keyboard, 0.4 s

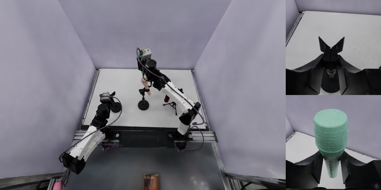R -15 520 587, -32 2 95, 94 -7 33, 36. L -276 765 436, -5 11 99, 100 -1 5, 25. Camera 978, -1 86 51, 100 1 0

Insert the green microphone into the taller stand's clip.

R> a97 f42 w1 i2 e1 l4 x36 L> x25
